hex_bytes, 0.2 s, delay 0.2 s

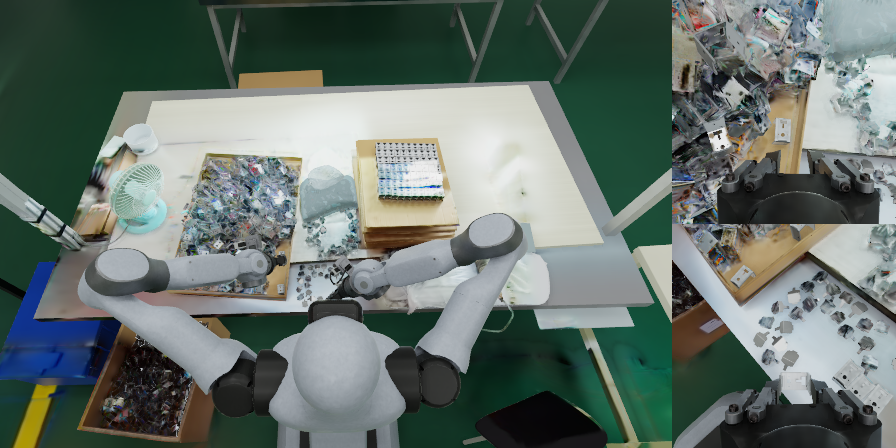R -25 1244 456, -37 92 15, 64 13 76, 34. L -203 1220 584, 16 86 48, 97 -24 10, 30. Camera 1319, -1 86 52, 100 1 0

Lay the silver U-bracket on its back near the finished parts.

7DF80382F7C479180FFFF80A7EC82B86781984DA69
